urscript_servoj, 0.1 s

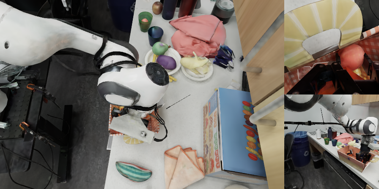R joints -15 40 2 -83 -10 107 -78, 620 -184 41, -29 -7 -95, -90 36 25, 41. Camera 654 -410 749, 6 45 -89, 100 -8 2
servoj([-0.2653, 0.6929, 0.0372, -1.4441, -0.1749, 1.8615, -1.3572])
rq_move(136)

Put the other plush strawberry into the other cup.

servoj([-0.2652, 0.6888, 0.0357, -1.4319, -0.1731, 1.8399, -1.3607])
rq_move(251)
